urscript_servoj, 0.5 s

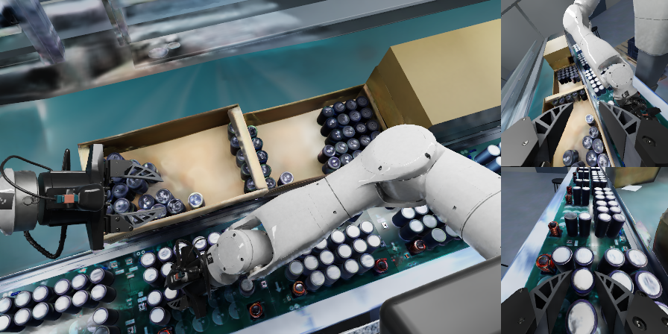R joints -29 -89 -25 -84 66 17 -6, 230 274 55, 0 74 -68, 100 1 0, 35. L joints 135 0 -133 -106 -47 -19 -72, 335 215 352, 4 -81 -59, -88 25 -40, 52. Camera 98 129 834, 44 -14 -89, -31 -95 0
servoj([-0.5004, -1.5604, -0.4447, -1.4615, 1.1478, 0.3048, -0.1070]) # right
rq_move(156) # right
servoj([2.3496, 0.0078, -2.3164, -1.8562, -0.8151, -0.3375, -1.2569]) # left
rq_move(106) # left

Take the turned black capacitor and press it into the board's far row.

servoj([-0.4956, -1.5537, -0.4424, -1.4723, 1.1491, 0.3021, -0.1087]) # right
rq_move(124) # right
rq_move(107) # left
